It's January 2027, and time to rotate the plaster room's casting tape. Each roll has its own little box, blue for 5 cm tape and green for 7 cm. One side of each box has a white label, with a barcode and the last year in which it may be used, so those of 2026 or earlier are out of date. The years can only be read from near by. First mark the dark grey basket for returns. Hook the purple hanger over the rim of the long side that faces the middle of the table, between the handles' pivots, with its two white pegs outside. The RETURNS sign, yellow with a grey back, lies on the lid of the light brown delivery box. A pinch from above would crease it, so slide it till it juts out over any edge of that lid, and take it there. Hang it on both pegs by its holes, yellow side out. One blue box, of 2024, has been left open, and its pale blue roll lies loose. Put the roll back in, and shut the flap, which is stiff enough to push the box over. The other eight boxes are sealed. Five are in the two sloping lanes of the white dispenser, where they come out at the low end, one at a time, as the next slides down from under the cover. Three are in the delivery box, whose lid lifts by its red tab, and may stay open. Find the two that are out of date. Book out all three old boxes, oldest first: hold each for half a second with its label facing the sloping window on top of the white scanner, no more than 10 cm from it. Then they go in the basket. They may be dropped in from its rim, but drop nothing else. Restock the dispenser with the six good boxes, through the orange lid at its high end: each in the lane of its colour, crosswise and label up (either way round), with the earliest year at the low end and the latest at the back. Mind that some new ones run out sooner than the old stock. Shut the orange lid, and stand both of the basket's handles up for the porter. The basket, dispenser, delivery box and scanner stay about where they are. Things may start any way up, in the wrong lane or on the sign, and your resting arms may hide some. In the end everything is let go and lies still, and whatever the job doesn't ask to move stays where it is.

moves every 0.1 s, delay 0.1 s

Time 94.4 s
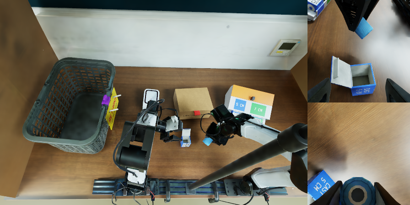C558 R580720333485598514582521446036 L544711335588546491490500400062

R515505517522498481500
R514504517523497481500
R514503517523497480500
R514502517523497480500
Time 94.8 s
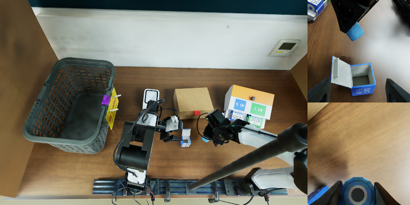C558 R579720338494594533587521455036 L544711335588546491490500400062

R514502518523497480500
R514502517523496479500
R514504515523496478500
R514507512522497477500
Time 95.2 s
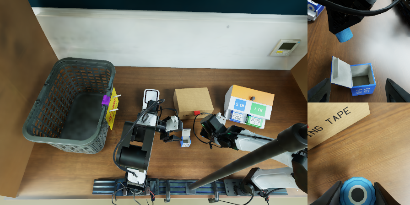C558 R578719345503582558592521466036 L544711335588546491490500400062

R516510509521498475500
R517511508522498475500
R519514505521499476500
R521517501518500476500
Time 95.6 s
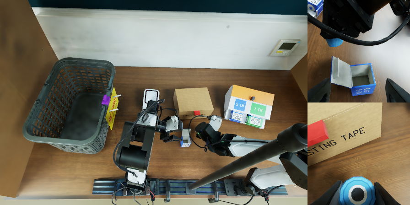C558 R576720349507567574595517475036 L544711335588546491490500400062

R522522498511501478500
R521524497507502482500
R519521496504503486500
R517519494502502489500
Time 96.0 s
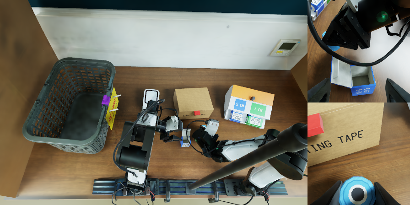C558 R577725350514554583598508479036 L544711335588546491490500400062

R515515495501502491500
R514515495501502492500
R514513495501502492500
R515510495501503492500
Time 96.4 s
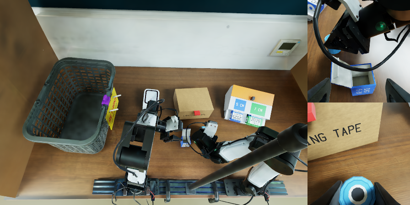C558 R578729350514553584598506480036 L544711335588546491490500400062

R515507495501503492500
R514506495501503493500
R513506495501502493500
R513506495501502493500
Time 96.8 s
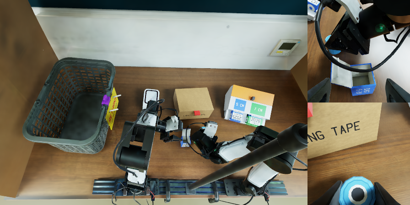C558 R578729350515553584598505479036 L544711335588546491490500400062

R511505496501502494525
R509505496500501496525
R505503498500501498514
hold
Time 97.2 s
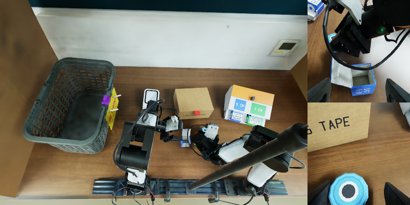C558 R582731349520551583597499477060 L544711335588546491490500400062

R498499501
R498499501
R496496496
R495493490
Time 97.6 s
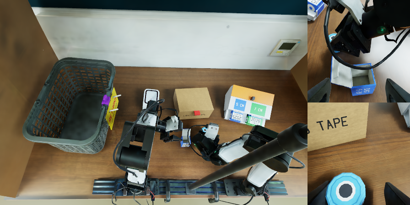C558 R582731349520551584597498477060 L544711335588546491490500400062

R495488488
R493480491503502506500
R493473493504502507500
R491469494504502508500
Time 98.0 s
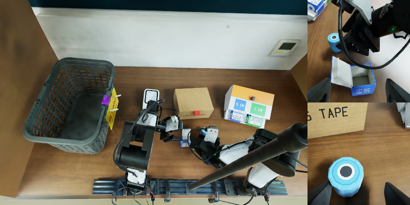C558 R582731344521553582598492480060 L544711335588546491490500400062

R489464496505503509500
R489461496505503509500
R490470500505503509500
R491479503505503510500
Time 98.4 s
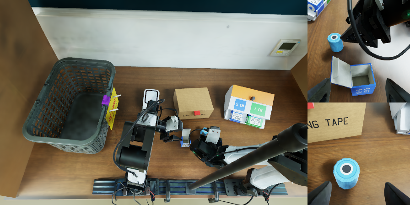C558 R581722340521552582598491480060 L544711335588546491490500400062

R494488504503503507500
R495490503502502506500
R494490503502502506500
R494490503502501505500
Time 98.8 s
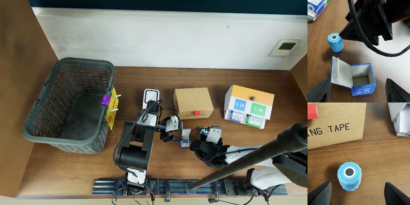C558 R581721340521552583598494479060 L544711335588546491490500400062

R495492503502501504500
R498495501
R499498501
hold
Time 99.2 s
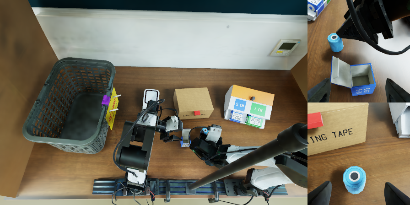C558 R579719341520551584597498478060 L544711335588546491490500400062

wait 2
R509499505497501501505 L509496506503504505500
R518499511494501502505 L517493512506507510500
R529500516489501502511 L522491517510509514500
R535506516483498500509 L522493517510509516500
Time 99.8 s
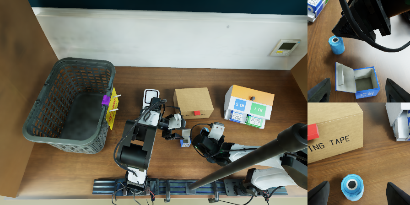C558 R583715344521552583596503474067 L547708337585551489486502401062

R533513511482495499505 L517498514508507516500
R531516509480492499511 L515500514508506516500
R531518509478491500511 L515500513509507516500
R532516511477491501505 L517499513509507516500
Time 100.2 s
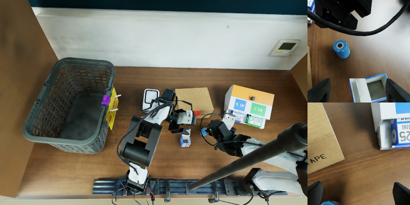C558 R596714350523562575595503468081 L554705341576563486476506403062

R526510515479490503506 L517500513510508516500
R522504520482490506506 L516501512510508516500
R522505520482490506500 L516502512510508516500
R523509518480490506500 L516503511510508516500
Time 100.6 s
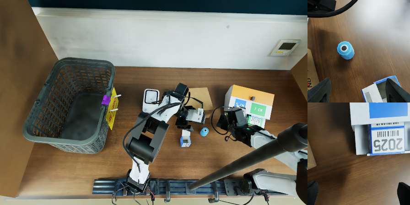C558 R610715356523576561594499466089 L560704344564575484467509406062

R524509519481490507500 L516504510510508517500
R520507519484490507500 L514505509509508516500
R517507517486491507500 L516508509510509518500
R516507515487491507500 L518510510511511520500
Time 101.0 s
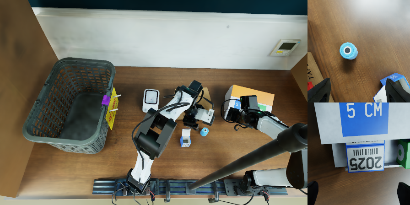C558 R621715361519586547594497466089 L566704345552584484459509409062

R508507510491492506500 L519513509512512522500
R500507506495493505500 L519516509513512523500
R494508501496494505500 L516517509513512522500
R495509500497495504500 L513517509512511519500
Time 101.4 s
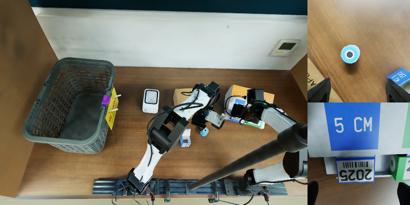C558 R626714364515590540595498470089 L574708346529595487445505417062

R496509500497496504500 L509515509511509516500
R497509500497497504500 L504509508509506511500
R497507500498497503500 L504507506508506509500
R498503500 L504506505507506508500
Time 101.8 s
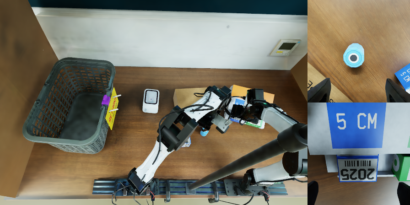C558 R625716364512591538596499472089 L577712347514599492438503422062

L506508503506506508500
L506509502505506509500
L506509502506506508500
L507508503506506508500
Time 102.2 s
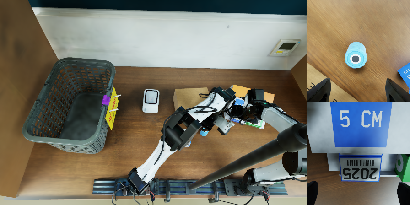C558 R625716364510592538596500474089 L579714347507600496435501424062

L504506502505505506500
L503504502504504504500
L501502502503503503500
L501502502503502502500
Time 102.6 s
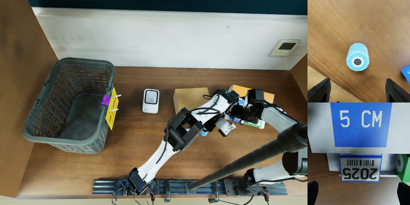C558 R625716364510592538596500474089 L580715347503600498432500426062

L501502502503502502500
L501503501502502502500
L501503500501502502500
L501502500
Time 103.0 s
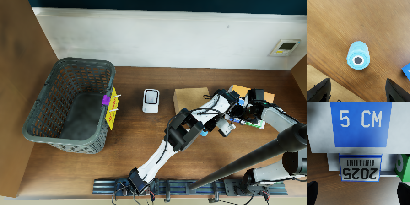C558 R625716364510592538596500474089 L580715347501600500432501427062

hold
hold
hold
hold
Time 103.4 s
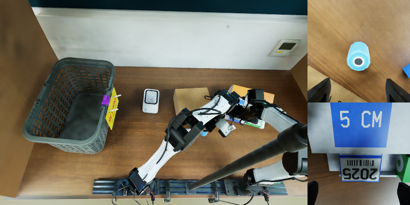C558 R625716364510592538596500474089 L580716347500600500431500428062

L502506499
L503513497
L502520495
L499527493
L495529492498499503500
L494529494498499503500
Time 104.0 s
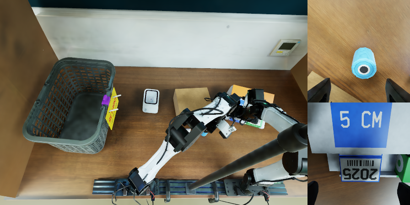C558 R625716364510592538596500474089 L583720347503600502430503428062

L493529494498499503500
L494529494498499503500
L493522494497499503500
L493515494497498503500
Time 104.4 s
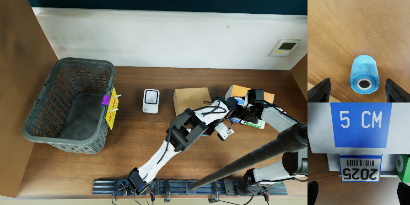C558 R625716364510592538596500474089 L583726347502600502430503429062

L494510495498498502500
L494509495498499502500
L494509495498499502494
L494509495498499502494
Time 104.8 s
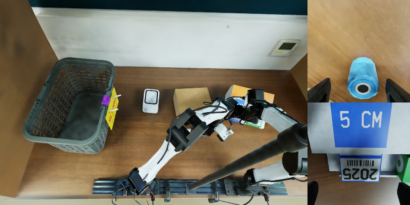C558 R625716364510592538596500474089 L582727347501600502430502429061

L496506496499498501487
L498504498499499501487
L499501499499499500487
L500500500500499500487
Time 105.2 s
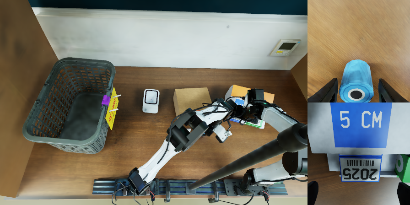C558 R625716364510592538596500474089 L581729346500600500430500428044

L500500500500499500487
L500500500500499500487
L500500500500500500487
L500500500500500500494
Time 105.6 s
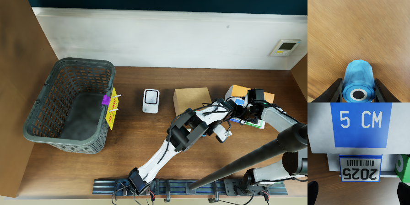C558 R625716364510592538596500474089 L581729346500600500431500428035

L500500500500500500494
L500490499500500500494
L499480499500500500504
L501471501
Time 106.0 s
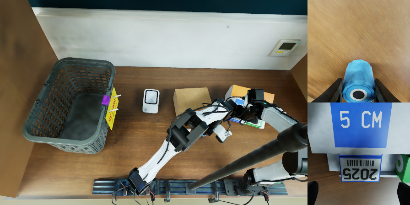C558 R625716364510592538596500474089 L580729345499600500431499428035

L506461504502500497500
L509466507503500495500
L509475507504500495500
L507481505503500496500
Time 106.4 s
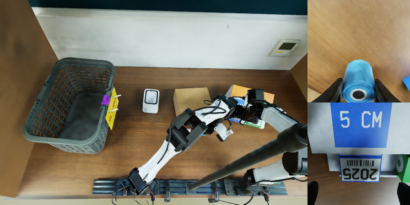C558 R625716364510592538596500474089 L579724345497600498431496428035

L506481504503500496500
L507482505503500496500
L507482504503500496500
L506484504503500496500
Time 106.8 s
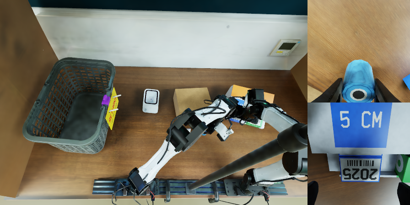C558 R625716364510592538596500474089 L580723345497600498431497428035

L503488502502500497500
L502489501502500497500
L502490501
L501494500
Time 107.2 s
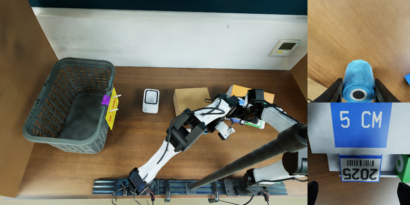C558 R625716364510592538596500474089 L581720346500600500431500428035

hold
L499503499
L499504499
L499504499
L499504499
L499504499
L499503499
L499504499
L499504499
L499503499
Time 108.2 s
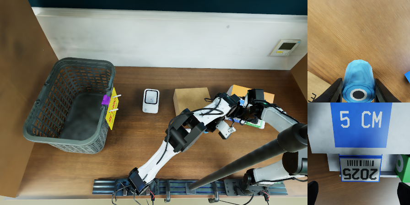C558 R625716364510592538596500474089 L581719346501600501431501428035

L500502499
L500502499
L500502499
L500502499
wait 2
L496493498500501502500
L491485497500502504500
L483472493503503507500
L480460492507503508500
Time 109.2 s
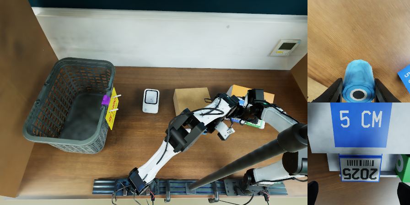C558 R625716364510592538596500474089 L578719344496600498431496428035

L476452490512503508500
L471451488515502509500
L465467486516500511500
L464483487515499513500
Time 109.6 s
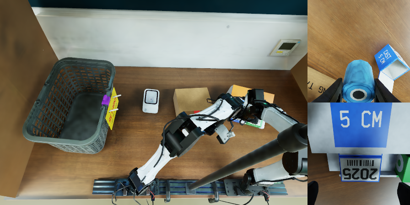C558 R625716364510592538596500474089 L571707337488599505429495430035

L473493494512498510500
L477499498512498508500
L479500500513498506500
L479499499512498506500
